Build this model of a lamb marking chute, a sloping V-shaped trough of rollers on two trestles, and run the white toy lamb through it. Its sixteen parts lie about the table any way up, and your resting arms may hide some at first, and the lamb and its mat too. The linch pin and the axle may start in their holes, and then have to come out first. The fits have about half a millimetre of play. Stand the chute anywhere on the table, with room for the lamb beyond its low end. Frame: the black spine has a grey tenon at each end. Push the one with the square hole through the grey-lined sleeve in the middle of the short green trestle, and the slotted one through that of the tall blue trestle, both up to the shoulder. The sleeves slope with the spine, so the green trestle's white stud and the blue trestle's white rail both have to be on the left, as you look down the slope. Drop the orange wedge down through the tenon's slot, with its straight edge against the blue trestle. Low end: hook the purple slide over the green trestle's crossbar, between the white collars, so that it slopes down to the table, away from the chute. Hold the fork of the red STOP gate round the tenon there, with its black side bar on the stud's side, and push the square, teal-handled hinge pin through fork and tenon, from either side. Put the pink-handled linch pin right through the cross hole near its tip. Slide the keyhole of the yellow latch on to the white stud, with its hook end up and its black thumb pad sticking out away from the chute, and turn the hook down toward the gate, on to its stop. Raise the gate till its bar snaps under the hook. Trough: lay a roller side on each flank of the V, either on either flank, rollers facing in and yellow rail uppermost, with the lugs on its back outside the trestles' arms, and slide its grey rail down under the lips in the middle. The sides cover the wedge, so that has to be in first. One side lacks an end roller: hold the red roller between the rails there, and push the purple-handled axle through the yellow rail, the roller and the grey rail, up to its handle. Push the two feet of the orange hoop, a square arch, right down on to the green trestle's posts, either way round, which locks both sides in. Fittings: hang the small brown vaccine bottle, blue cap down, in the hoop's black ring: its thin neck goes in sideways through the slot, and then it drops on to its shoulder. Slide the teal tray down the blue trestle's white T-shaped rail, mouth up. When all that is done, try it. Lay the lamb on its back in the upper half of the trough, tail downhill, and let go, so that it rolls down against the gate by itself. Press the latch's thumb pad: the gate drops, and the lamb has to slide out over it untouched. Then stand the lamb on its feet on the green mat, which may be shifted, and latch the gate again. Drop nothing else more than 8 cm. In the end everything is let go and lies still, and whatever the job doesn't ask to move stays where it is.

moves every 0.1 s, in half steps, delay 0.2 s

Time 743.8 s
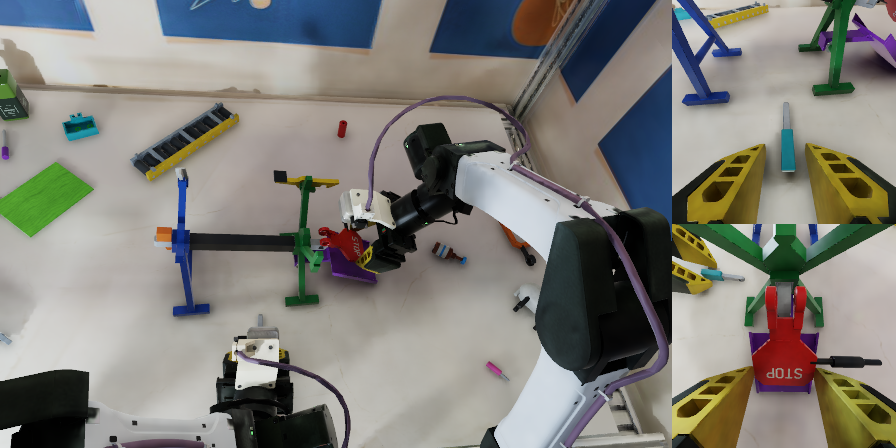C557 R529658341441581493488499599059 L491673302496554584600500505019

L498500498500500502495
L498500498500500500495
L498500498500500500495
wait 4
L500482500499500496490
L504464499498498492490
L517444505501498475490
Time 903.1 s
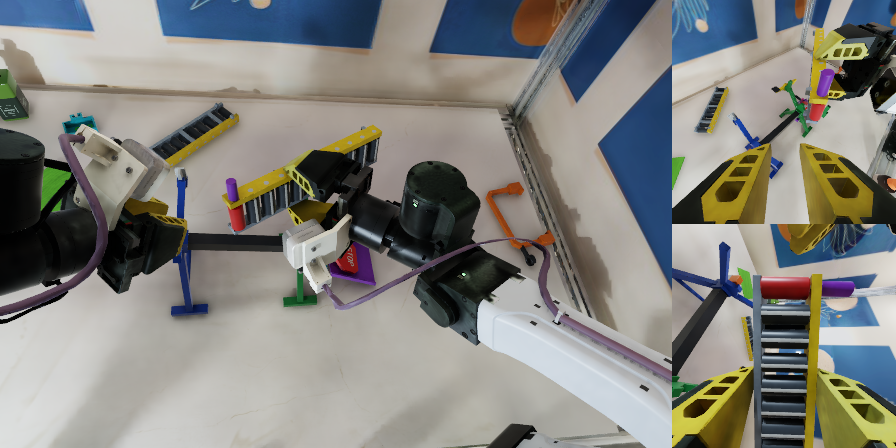C557 R499612335417519553491403521054 L467610320556555562576494436026

R487494515482520499490 L471522510515512501500
R482492512482522499490 L466528513515512501500
R475494509477522498490 L454542515513508504500
R479492508482518499490 L465532511513510504500
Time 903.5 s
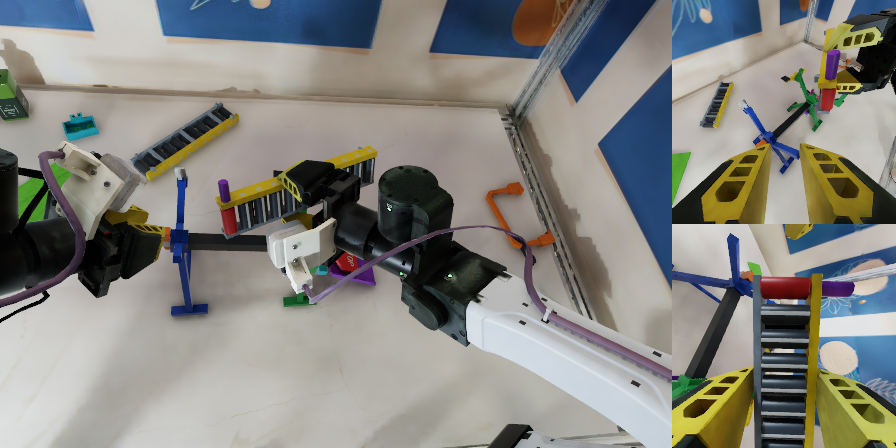C557 R497617336423528557491406534054 L459617322555555563577496436026

R484494511482520499490 L469532510513510504500
R482496512479522498490 L466534513511510502500
R475498509477522498490 L454552515509508502500
R479492506482518499490 L466542513507508503500
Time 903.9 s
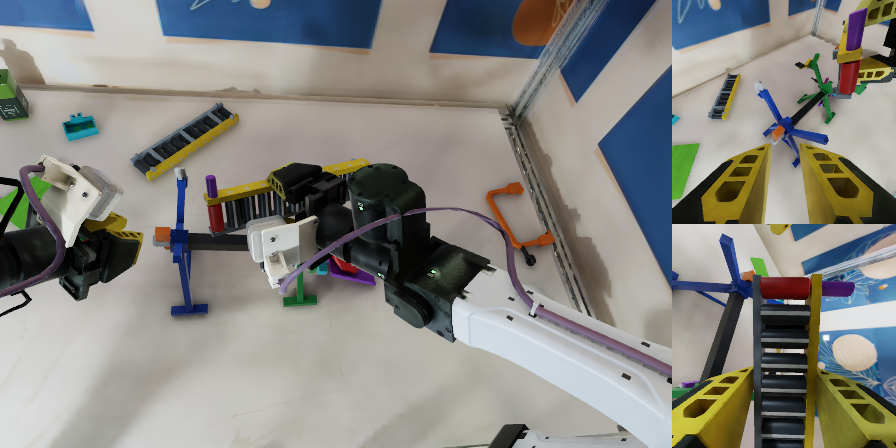C557 R494620336429537560492411545054 L451625324553555564578498437026

R479500506477522498490 L489522506509512502500
R475506507471526497490 L507498503510514500500
R461508508469528498490 L511492502510512500500
R459508508469526498490 L506496501508508498500
